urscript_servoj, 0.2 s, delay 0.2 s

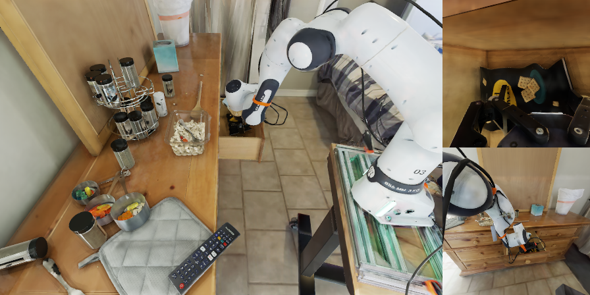R joints -28 62 -13 -92 -38 158 -7, 500 -461 -237, -12 -42 -90, -19 90 -39, 88. Camera 387 509 507, 17 -71 -69, -97 -24 0
servoj([-0.4815, 1.0870, -0.2260, -1.6099, -0.6582, 2.7563, -0.1308])
rq_move(0)

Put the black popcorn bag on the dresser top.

servoj([-0.3194, 1.0460, -0.4088, -1.7215, -0.7455, 2.9099, 0.0635])
